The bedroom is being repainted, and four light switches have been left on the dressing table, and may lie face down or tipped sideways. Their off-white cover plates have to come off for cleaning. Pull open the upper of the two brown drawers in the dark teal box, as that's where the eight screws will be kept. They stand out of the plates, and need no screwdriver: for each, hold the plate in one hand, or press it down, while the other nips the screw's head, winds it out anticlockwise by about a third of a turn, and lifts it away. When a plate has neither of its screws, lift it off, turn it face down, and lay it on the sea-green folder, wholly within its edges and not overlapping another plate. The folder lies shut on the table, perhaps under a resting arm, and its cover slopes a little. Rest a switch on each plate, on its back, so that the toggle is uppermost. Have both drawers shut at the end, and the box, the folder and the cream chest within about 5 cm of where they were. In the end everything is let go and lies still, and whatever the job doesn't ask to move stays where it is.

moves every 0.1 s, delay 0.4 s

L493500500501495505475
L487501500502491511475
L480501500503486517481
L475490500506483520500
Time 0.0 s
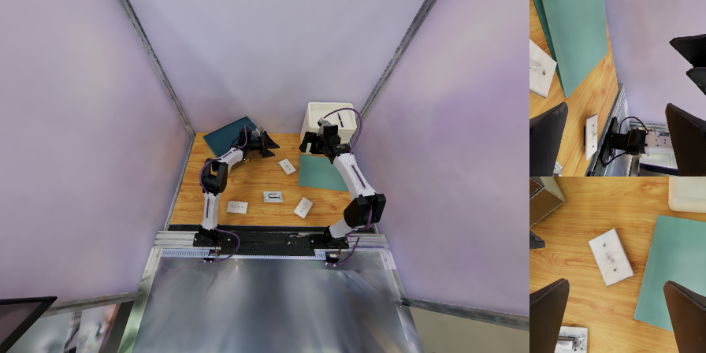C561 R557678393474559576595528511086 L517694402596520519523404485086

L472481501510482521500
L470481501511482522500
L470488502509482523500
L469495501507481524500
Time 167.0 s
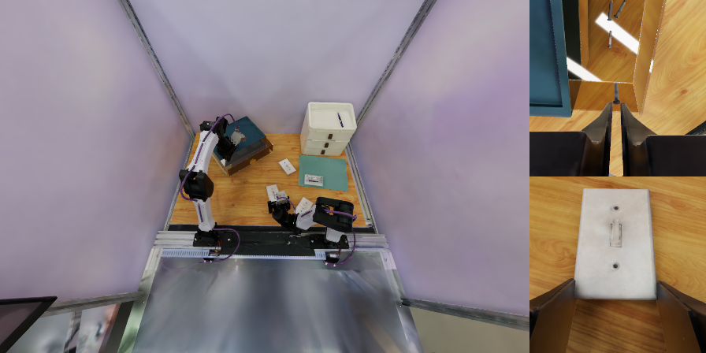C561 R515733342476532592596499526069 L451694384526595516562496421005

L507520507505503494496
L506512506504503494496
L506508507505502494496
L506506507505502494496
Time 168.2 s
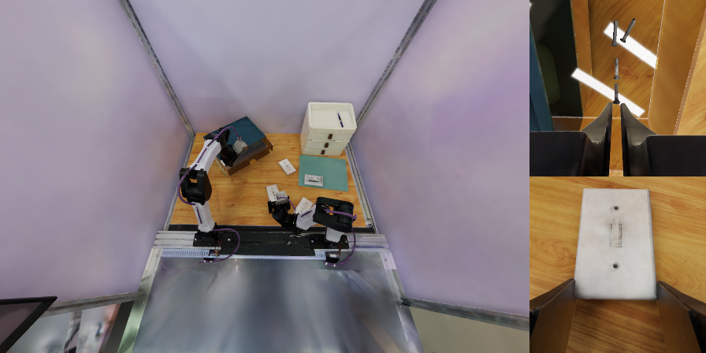C561 R515733342476532592596499526069 L451709386528594520559500419005

L505500501502502495514
L505499501502502495514
L506499501502503495513
L505499500501502495500
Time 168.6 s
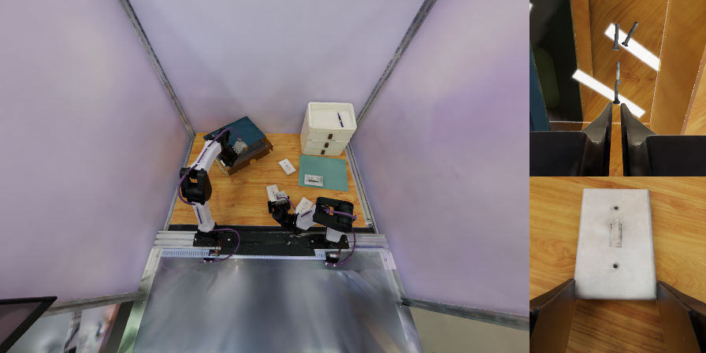C561 R515733342476532592596499526069 L451711386528594520559500419005

L504499500501502497500
L502499500
hold
hold
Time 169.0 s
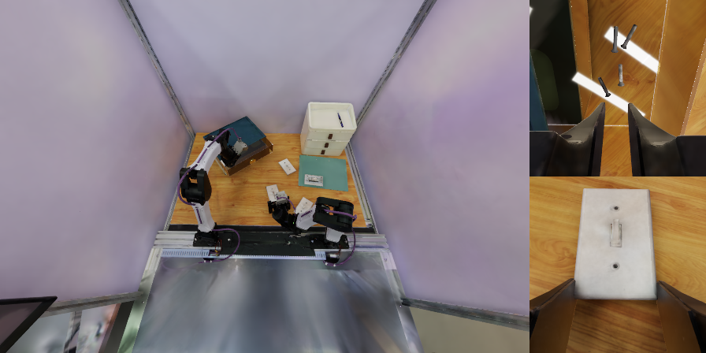C561 R515733342476532592596499526069 L452711386530593521558499419018

hold
hold
L499493499
L499485500
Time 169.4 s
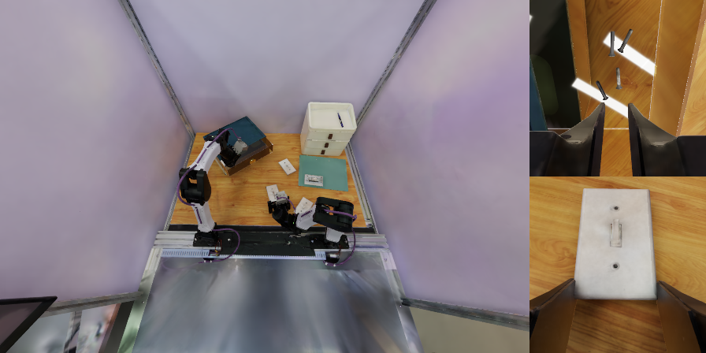C561 R515733342476532592596499526069 L453710386532592521557499418018

L499468500499497500500
L499452501500495500500
L500439499498488501500
L500438493494481501500
L509445484491476502500
L517459477487473503500
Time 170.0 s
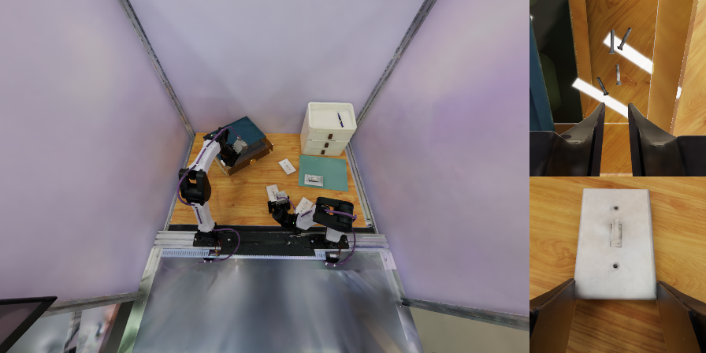C561 R515733342476532592596499526069 L453703388533591524557501418018

L528489469484474504500
L534508467484475504500
L533522468485476505500
L531524473490475505540
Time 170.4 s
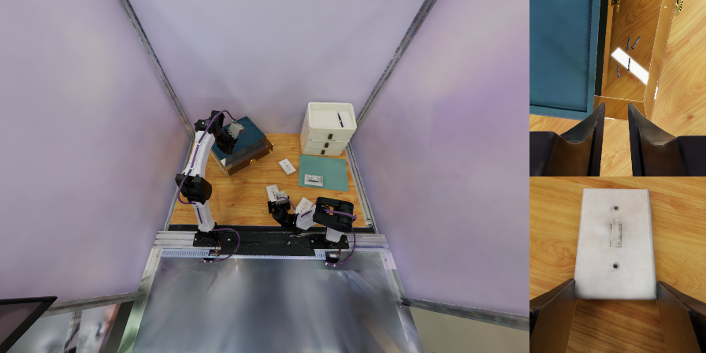C561 R515733342476532592596499526069 L454680390532588535568504426018

L529519478496475504540
L529517483500475503540
L530519490503475503529
L531523494503475502525
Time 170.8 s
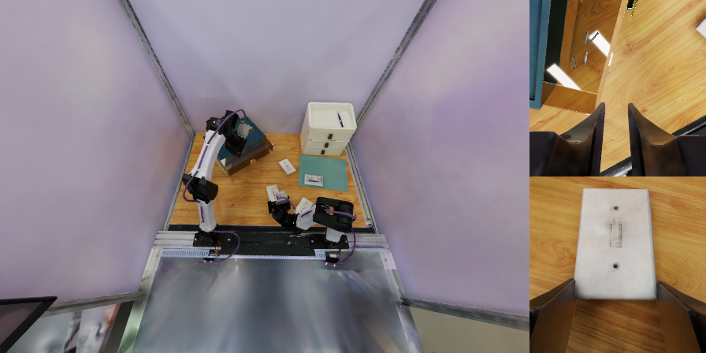C561 R515733342476532592596499526069 L468681379525594525580495440029

L530529495503475503513
L530530495503475503500
L529529495504475503500
L529528496505476502500
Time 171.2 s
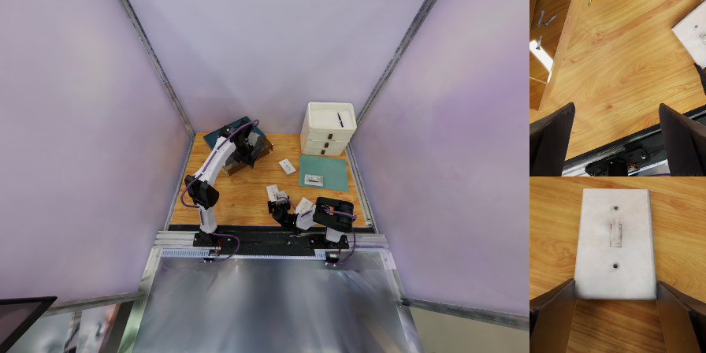C561 R515733342476532592596499526069 L478687370518595525589495455085

L529529496505476502500
L529531495504475502500
L529532495504476503500
L529537495503476504500
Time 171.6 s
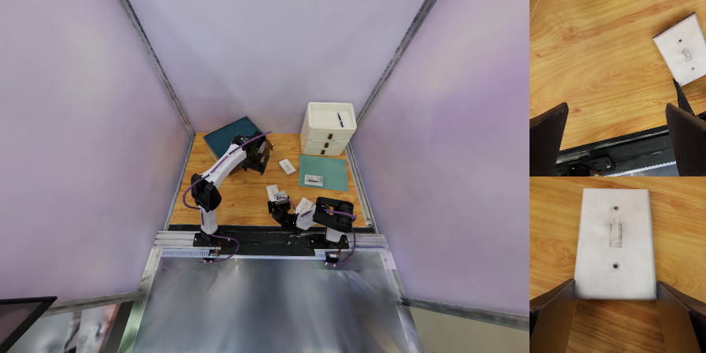C561 R515733342476532592596499526069 L488697365512596525595496470085

L529543495502476505500
L528548494501476506500
L526549494501476506500
L524549494501476506500
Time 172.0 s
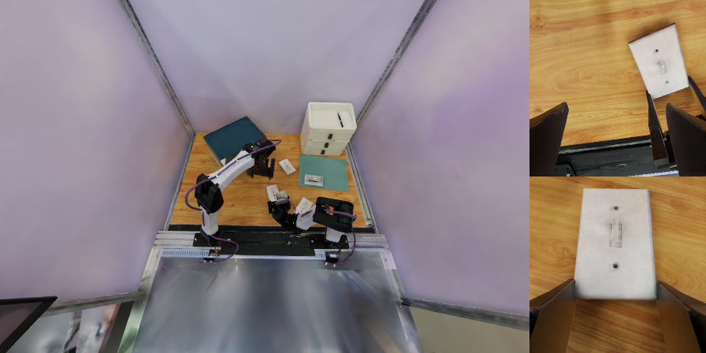C561 R515733342476532592596499526069 L496702361509596528599495485085

L522547495501477506500
L514538498502481506500
L507537501503485506500
L501533505504488505500
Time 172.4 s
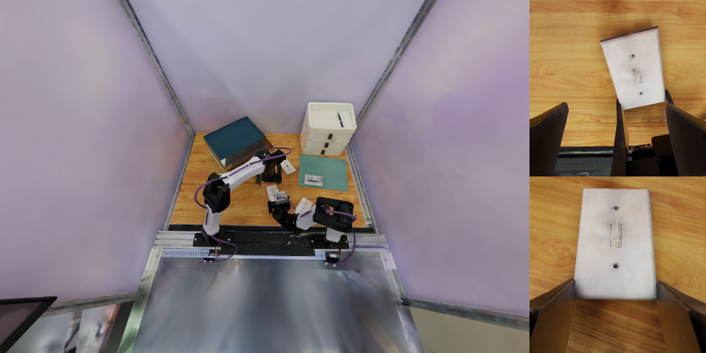C561 R515733342476532592596499526069 L507714356503596527600496504085

L498534506504490506500
L497530505503493507500
L497524505503495507500
L496518505503496507500
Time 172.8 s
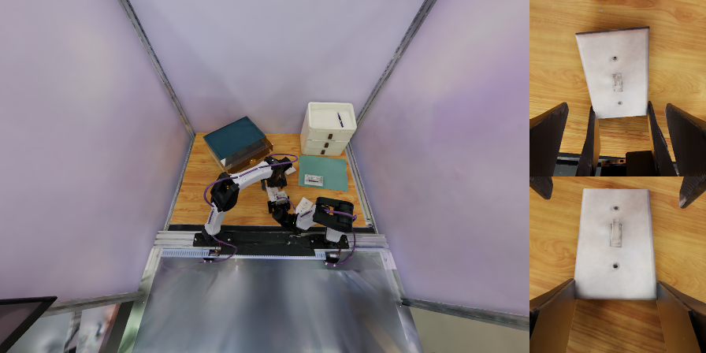C561 R515733342476532592596499526069 L512722354500597525599496516085

L495516504503497507500
L494516503503497507500
L494516503503497507500
L494514502502498507500
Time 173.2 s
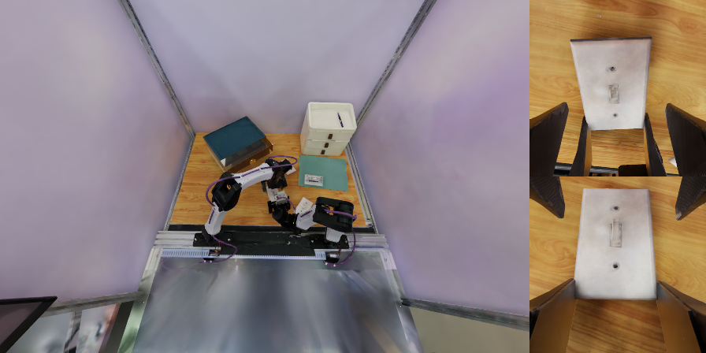C561 R515733342476532592596499526069 L513726354499597525598495521085

L495510502502498505500
L496504502501499503500
L498503502
L499506501
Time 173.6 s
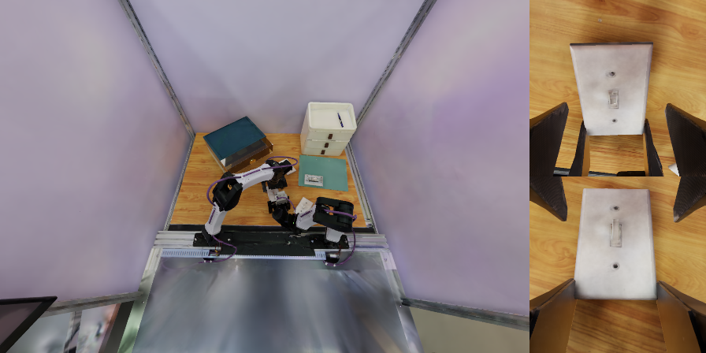C561 R515733342476532592596499526069 L512729354495596526597499523085

L500508500
L500510499
L500510500
L501510500
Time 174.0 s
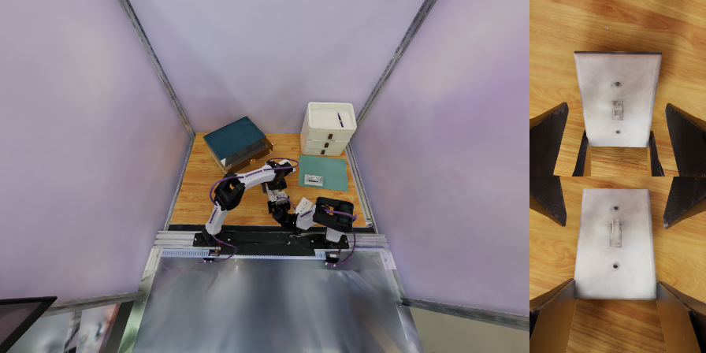C561 R515733342476532592596499526069 L511730355492596528597501524085

L501508500
L502507500
L502507500
L502505500
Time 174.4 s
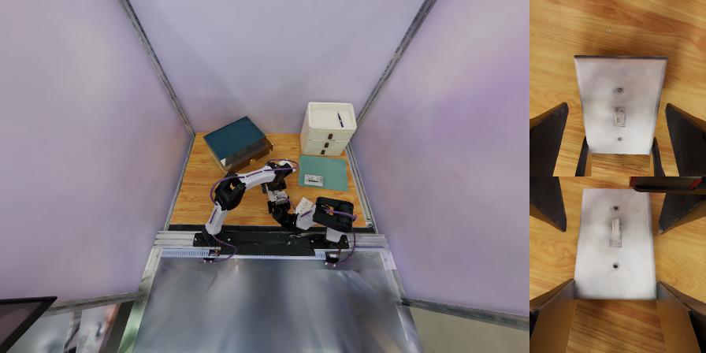C561 R515733342476532592596499526069 L511733355492596528597502524085

L501504500
L501503500
hold
hold
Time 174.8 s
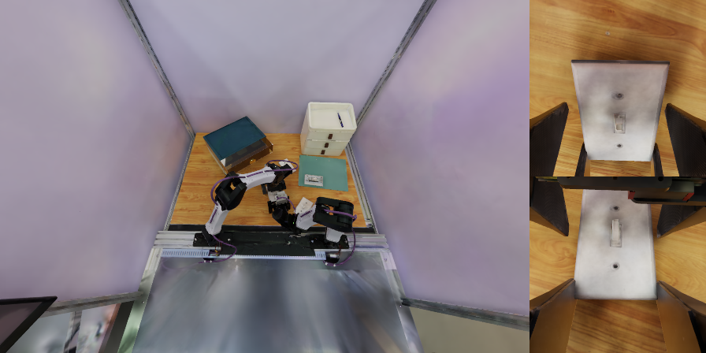C561 R515733342476532592596499526069 L511735355492596528597501524085

hold
hold
hold
hold
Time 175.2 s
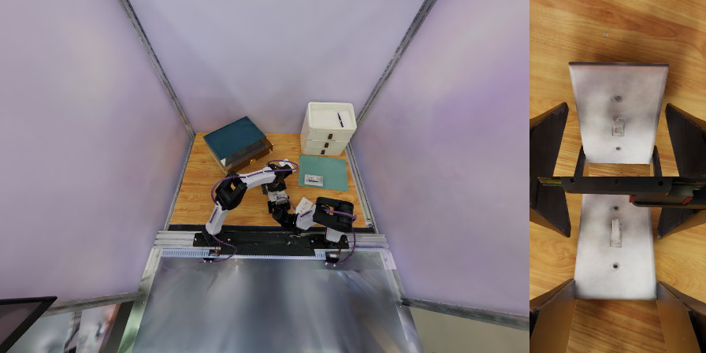C561 R515733342476532592596499526069 L511735355492596528597501524085

R500500500500500500517
R500500500500500500517
R500500500500500500515
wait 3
R502495495
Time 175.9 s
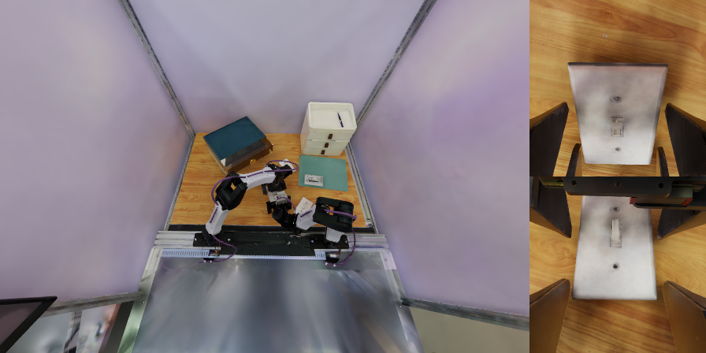C561 R515733342476532591596499526085 L511736355492596528597501524085

R503490490
R505483484
R506477479
R509479478
R513483480500503498500
R518489491498502502500 L500500500501500500471
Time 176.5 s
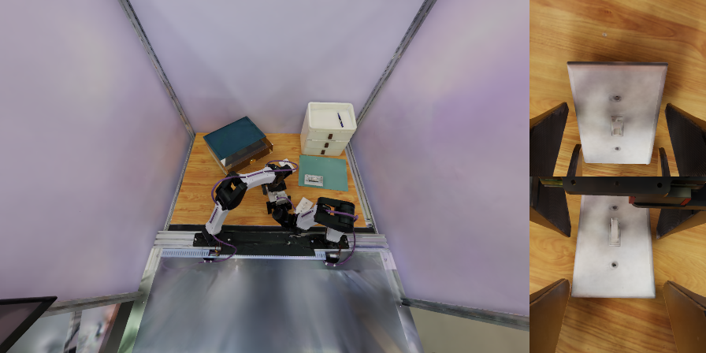C561 R514731340475533591596499527085 L511736355493596527597501524085

R521491501496502508500 L501500500501500500471
R524491509493500515500 L501499500501500500479
R528496511490498518500 L501499501501500500488
R524496510489495521500 L501499501501500500488
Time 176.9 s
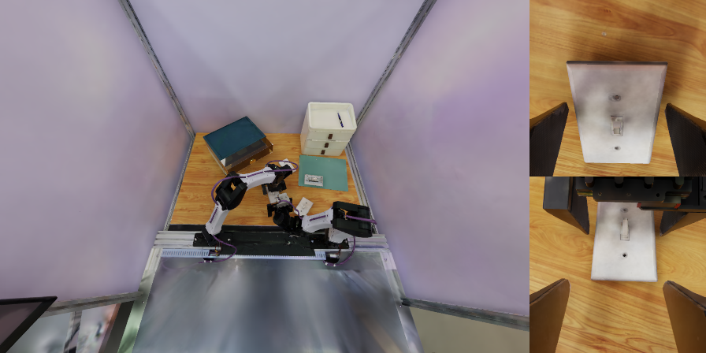C561 R515725334472532591596502529085 L511736355493596527597501524082

R517495507488493523500 L501499501500500500488
R513496505488491524500 L501495501
R512496503487489524500 L501491501
R512499502487488524500 L501487501
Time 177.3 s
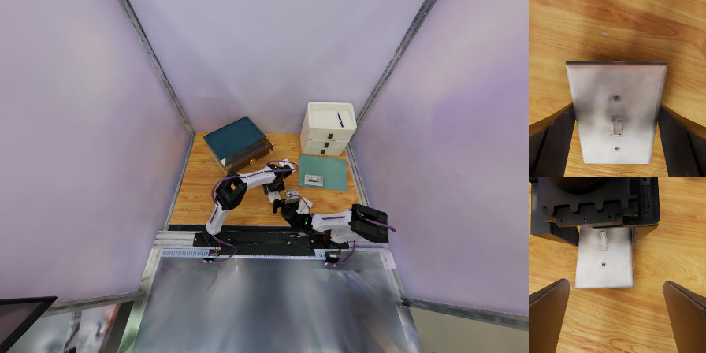C561 R522720338471532590595517525085 L511736355493596527597501524070

R510499500487487524500 L501483501
R508500498486486524500 L501479501
R506500496486485524500 L502477502
R505497496486485525500 L501476501
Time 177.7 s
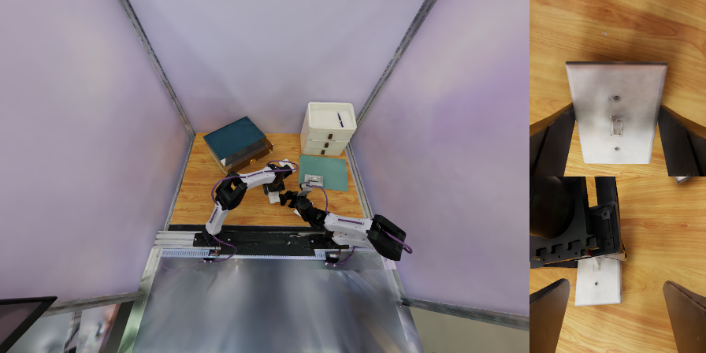C561 R531714345462530588586546522085 L511736355492596527597501524070

R504495495487485526500 L501475501
R503492495488485528500 L501471501503500493490
R503489497489485528500 L502467501504500486490
R503486498491485529500 L503460502506501478490
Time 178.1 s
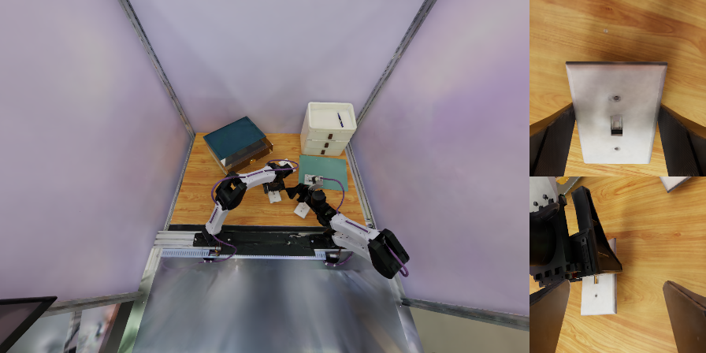C561 R538712350455529584575564518085 L511734355492596527597502524070

R503481499493485529500 L507452503508501471490
R503475500495485530500 L510448508509501466490
R504470502497486530500 L513449510510501465490
R505465505498487529500 L516452510509502464490
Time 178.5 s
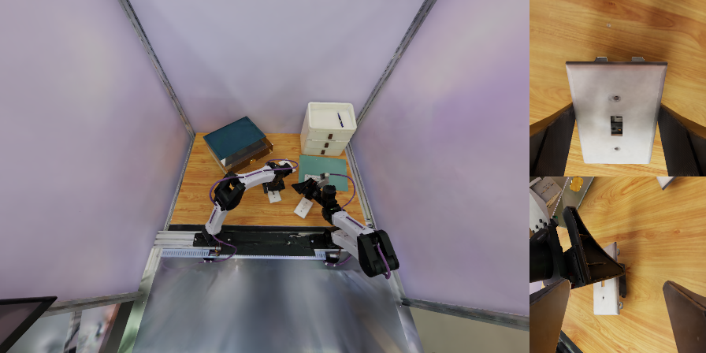C561 R545712353445528579556582510085 L510731353494596527597499523070

R506462508499488528500 L519453510509503464490
R496464504501488526500 L523453512510503464490
R487470498500489525500 L526451513511503464490
R484477493502491517500 L531451515511503463490
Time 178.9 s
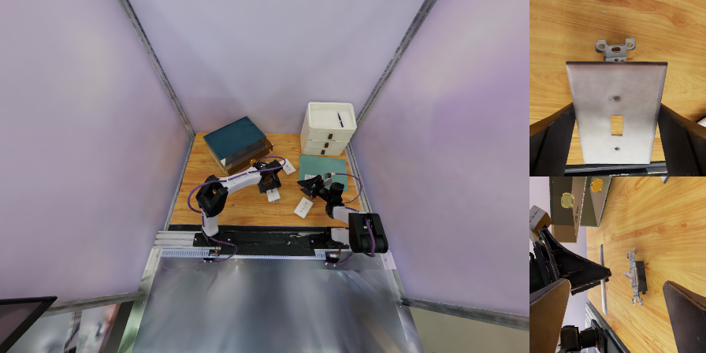C561 R550711355436521574531595499085 L509721353518593532594474523070

R487479491504492511500 L534452516511502462490
R491482491506494505500 L537455519511502462490
R493489491505495503500 L538457520511502461490
R494494492503496501500 L540457521511502460490
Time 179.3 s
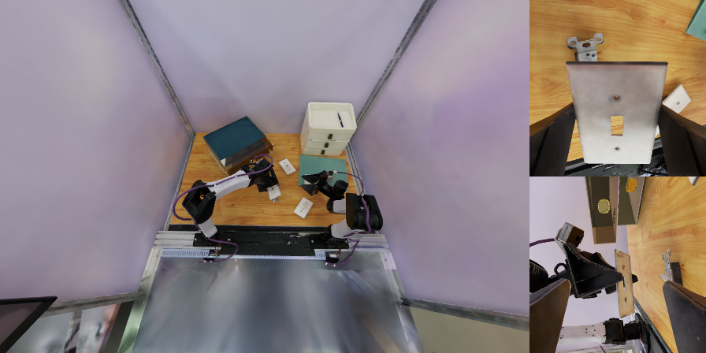C561 R551706360429508570503600492085 L512714354545582537582446520070

R494497492503496500500 L540459521512502460490
R495500493501496500500 L540464521511502460490
R496501494 L538468520511502461490
R498502496 L529467516509502469490
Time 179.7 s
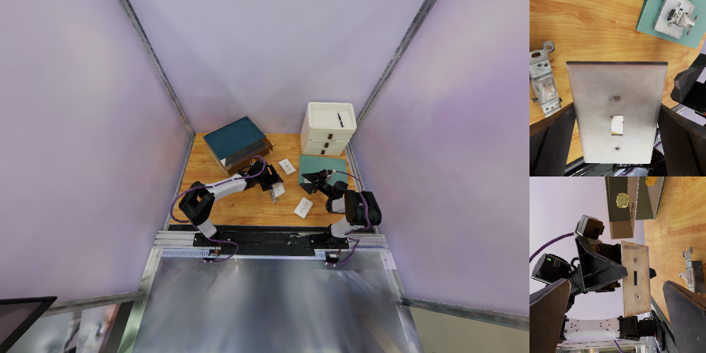C561 R550701359427502569499600497085 L520710357565564541564425516070

R499504497 L525462515510502470490
R500504499 L523458514511502472490
R500503500 L521462512511502473490
L516471508508502478490
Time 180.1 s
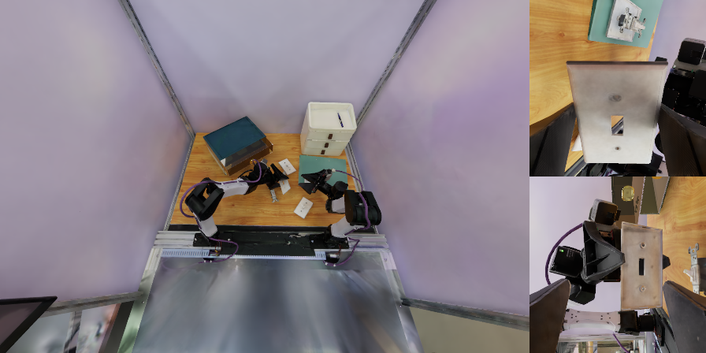C561 R548700358425500566499600499085 L529712362579543543542410513070

L513471505507502480490
L512469504507503481490
L512471504507503482490
L512474504507503482490
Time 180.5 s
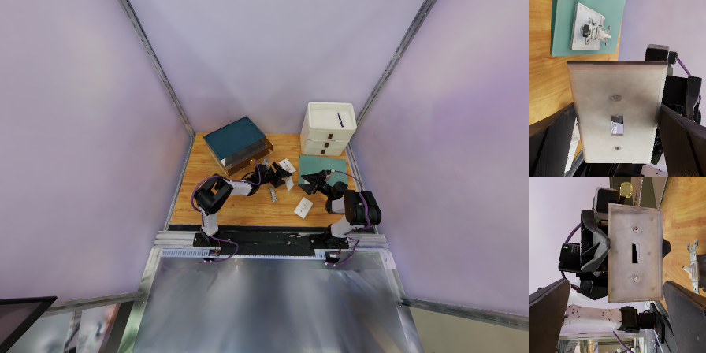C561 R548701357425501566499600498085 L534709365585526546525404509070

L513473503507503482490
L511470503508503484490
L509466502508503486490
L508464501508503488490
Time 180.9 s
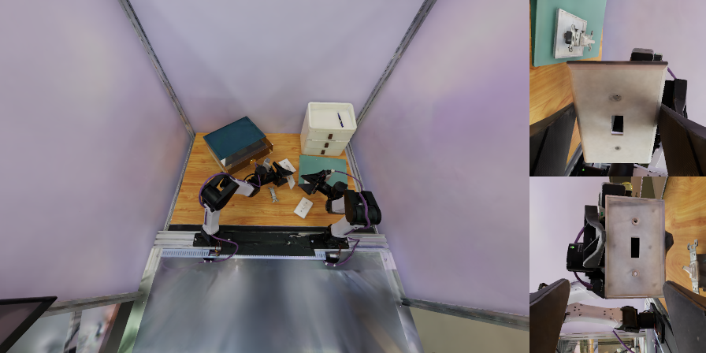C561 R548701357425501566499600498085 L536708367587517547515401507070

L508465500507503490490
L507469500506503491490
L507471500506503492490
L506473500506503493490
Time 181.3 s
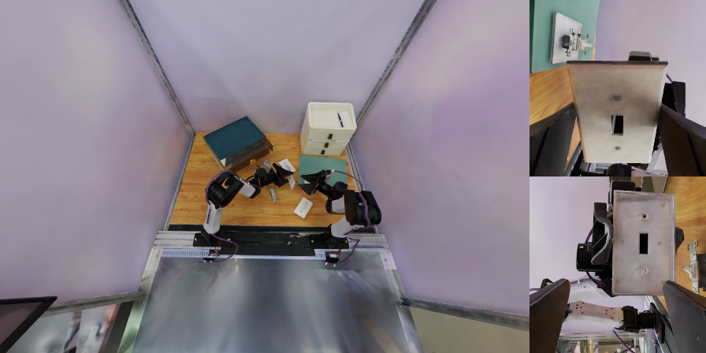C561 R548701357425501566499600498085 L537709368587511547509401507070

L504481499504502495490
L502490499502501498490
L500496499
hold
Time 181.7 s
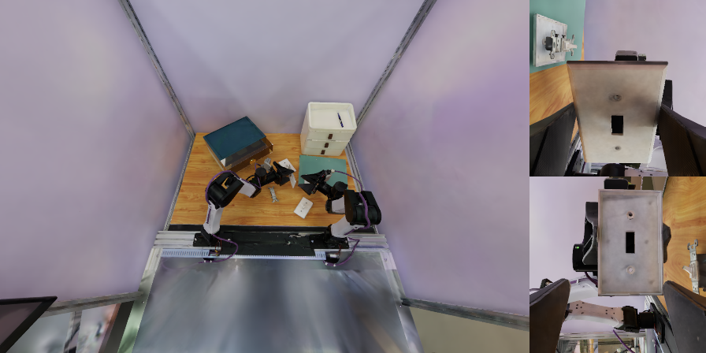C561 R548701357425501566499600498085 L538703368589504546503400503070

hold
hold
R493499503
R487498505
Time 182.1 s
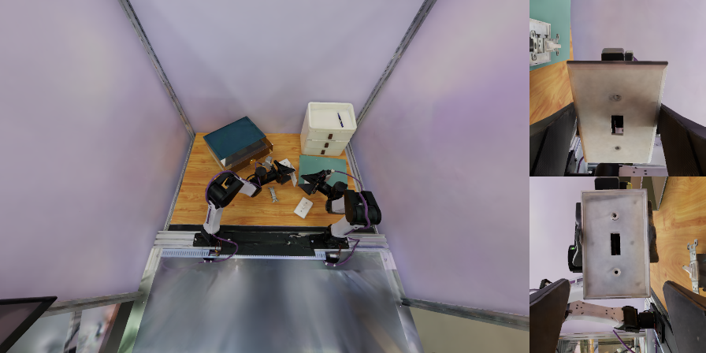C561 R548701357425501566499600498085 L539701368589501545501400501070

R484498506500499500500
R490497508
R494496510
R495495510
R493495509503501500500
R493494508
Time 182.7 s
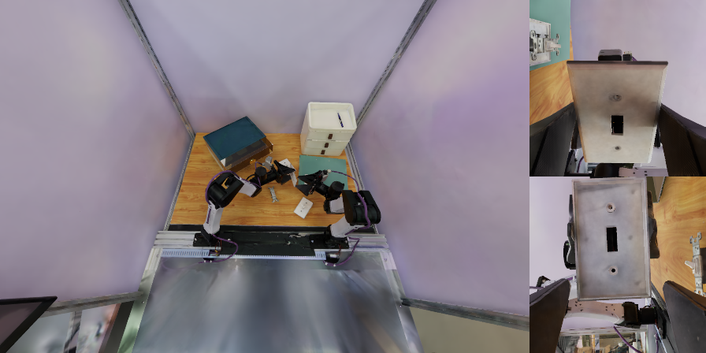C561 R543702356422502563499600496085 L539701368589501545501400501070

R493494508503501500500 L500502501
R493492508504501500500
R495492508504501500500
R498492509504502500500
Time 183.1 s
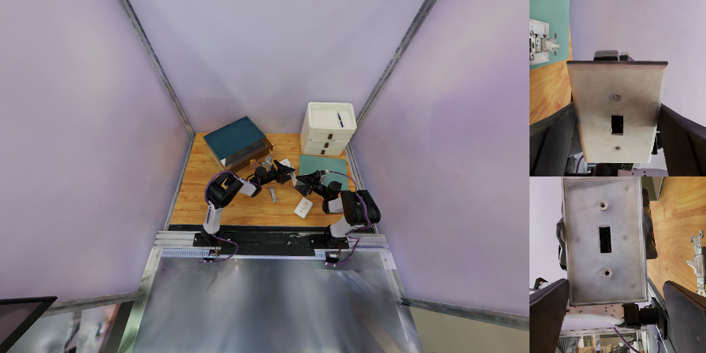C561 R541703356422503562499600494085 L539701368589502545501400501070

R500492510504502500500
R500492510504502500500
R501492509504502500500
R501492509504502500500
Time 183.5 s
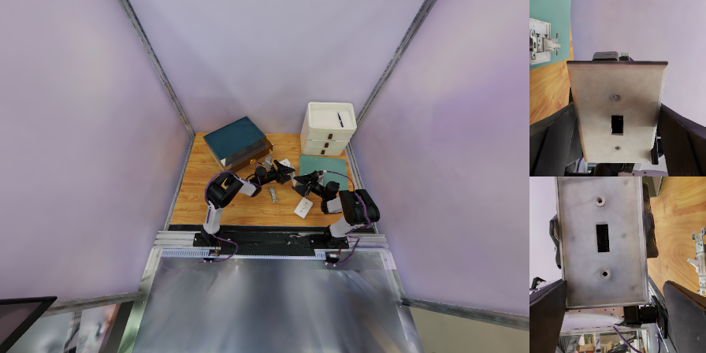C561 R538703355421503562499600494085 L539701368589502545502400501070

R501493508503502500500
R501495505502501499471
R500498502501500499471
R500499500501500499479
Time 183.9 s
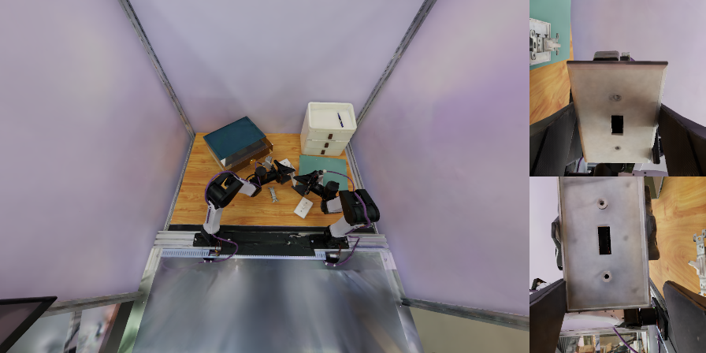C561 R538702357422502562499600495085 L539701368589502545502400501070

R500499499501500499487
R500499499501500500487
R500499499501500500487
hold
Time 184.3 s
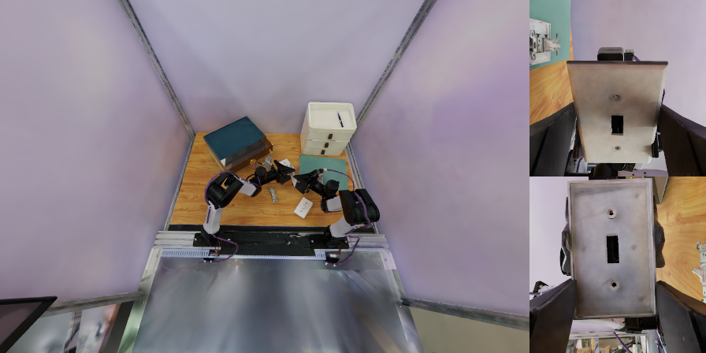C561 R538701358423502563499600497069 L539701368589502545502400501070

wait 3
L500500500500500500517
L500500500500500500517
L500500500500500500515
hold
L493500498500506499500
L486500497500512499500
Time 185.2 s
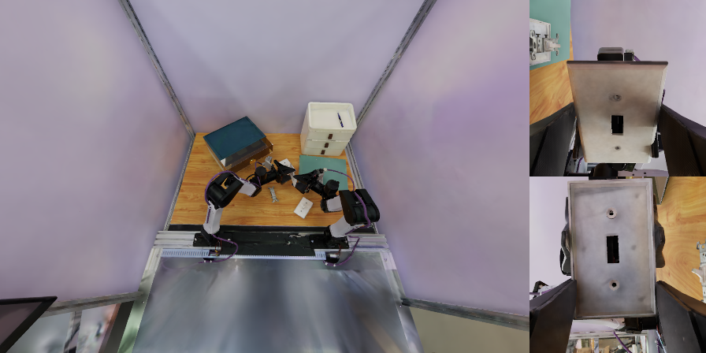C561 R539701358423502563500600497069 L539701368589502545502400501077

L479500493500518500500
L472502493500521500500
R508500503500501496490 L470503488499523500500
R516500506500501492490 L470503482499525500500
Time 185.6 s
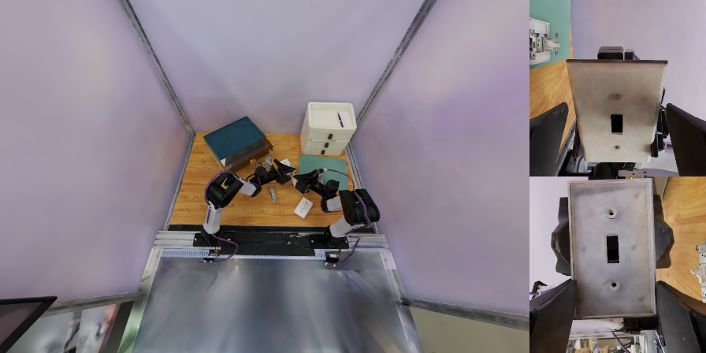C561 R539701358423502563500600497069 L539700367591501542501400500085

R527501510500502487490 L479497481499520505500
R534504515499502483490 L488492483499515509500
R537509515497501481490 L491487485499510514500
R537515513494500479490 L488481488500506516500
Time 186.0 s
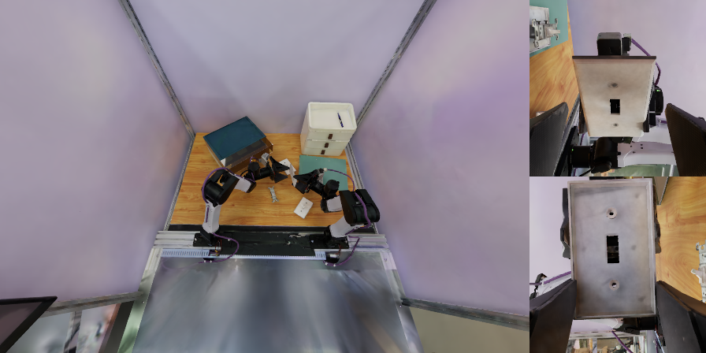C561 R539701358423502564501600498069 L531700369595500530500400500085

R539518511493500478490 L480489489499504519500
R541518509493500477490 L473502490496502522500
R530517503493498483490 L476514492493501520500
R530516501493498483490 L475520491492501520500
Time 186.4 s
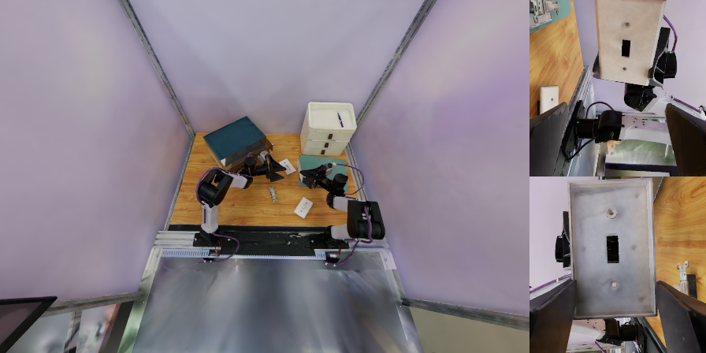C561 R551697365429511570519598504069 L527694365598506518507400495085

R532514501493498483490 L474520489493502520500
R531510503495499484490 L474517490494501518500
R537509507496500482490 L470511490496501519500
R538515508494501481490 L468509489496500520500
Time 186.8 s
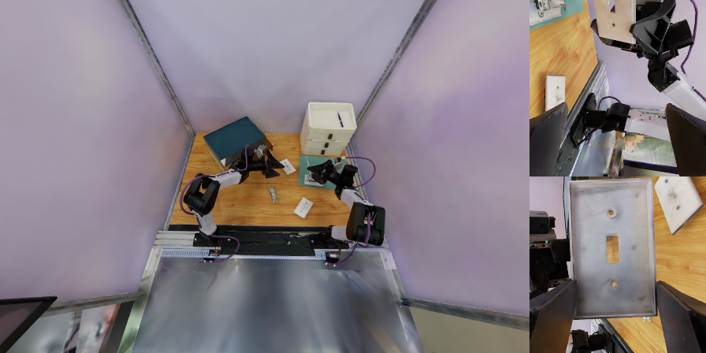C561 R563700370437526573539592501069 L521690365596520518522403492085

R536516507493502483490 L470510489496500519500
R540515509494503482490 L466512488496499521500
R542514508494503481490 L463515487496499523500
R538513508494503483490 L465515487495499522500
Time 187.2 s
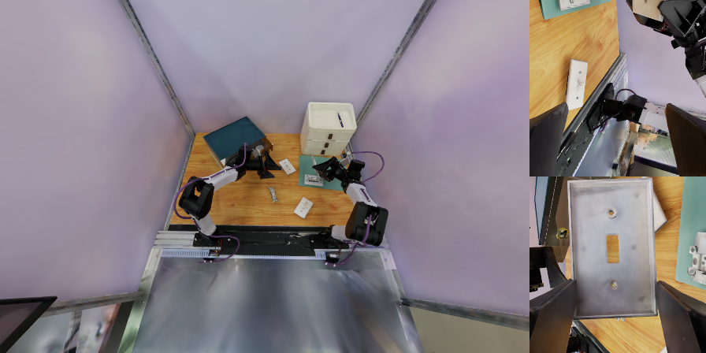C561 R571698373442535574553585502069 L515692363593533517535406493085

R541512510495503482490 L463513486495499523500
R542512509495503481490 L461513485495499524500
R539511509495503483490 L464512485495499522500
R543510510496504482490 L461511484496499523500
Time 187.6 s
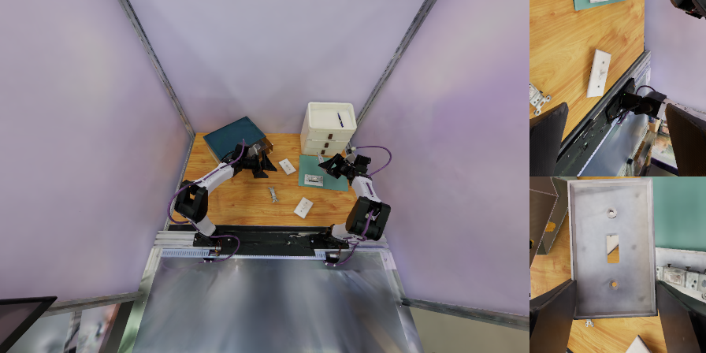C561 R583699377452545575568573499069 L508692363586547518549414491085

R544511510496504481490 L459512483496499524500
R541511509496503483490 L462511484495499522500
R543515510496504482490 L460510484496499523500
R544520511496504481490 L458509483496499524500
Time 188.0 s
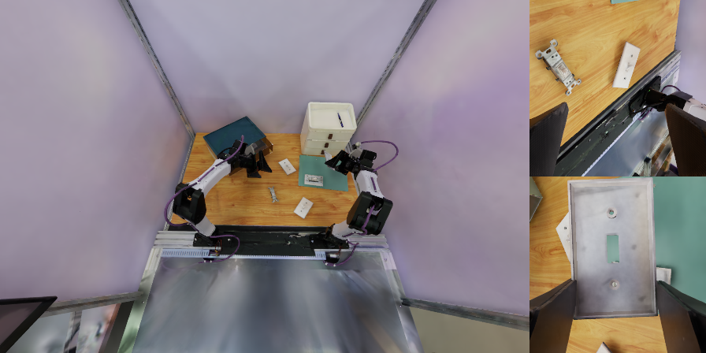C561 R595700382466554577582557496069 L499693362575563520566426490085

R539520509496504483490 L461509483496499522500
R537528510498504481490 L459508482496498523500
R534533510500504479490 L456508482496498524500
R529531510501504481490 L460508483495498521500
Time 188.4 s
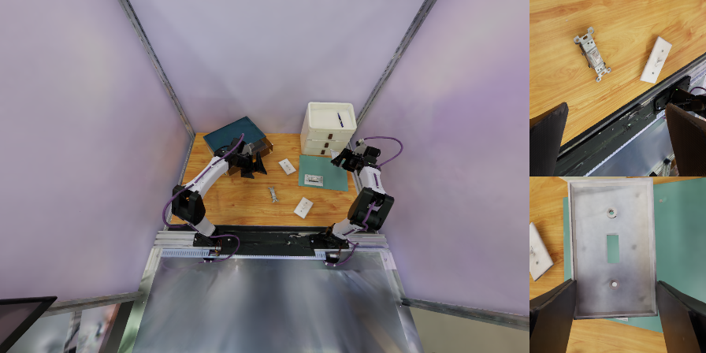C561 R606702386479560577591541493069 L491694360561576521579440488085

R522543505499504481490 L457508483496498523500
R514547504499504481490 L455510482496498524500
R508540503500503484490 L461509483496498521500
R506536504500502487490 L463513483497498522500
